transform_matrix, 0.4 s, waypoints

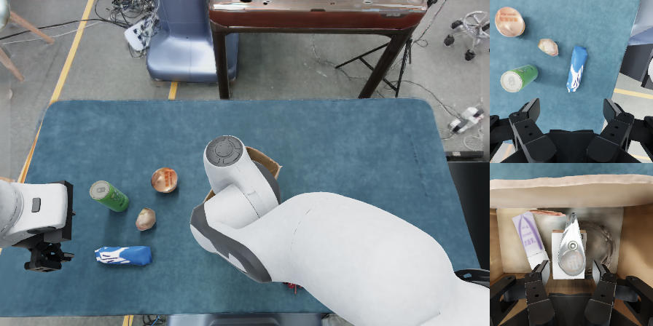R 464 20 89, 0 -1 -100, -88 48 0, 54. L 324 334 304, 0 1 -100, -97 -23 0, 77. Camera 245 -16 875, 39 0 -92, 3 -100 1
right matrix: -0.477 -0.879 -0.003 0.464 -0.879 0.477 -0.012 0.020 0.012 -0.003 -1.000 0.089; gripper: 0.054
left matrix: 0.228 -0.974 0.000 0.324 -0.974 -0.228 0.011 0.334 -0.011 -0.003 -1.000 0.304; gripper: 0.077

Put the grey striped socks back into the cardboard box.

right matrix: -0.465 -0.885 0.001 0.465 -0.885 0.465 0.001 0.013 -0.002 0.000 -1.000 0.199; gripper: 0.085
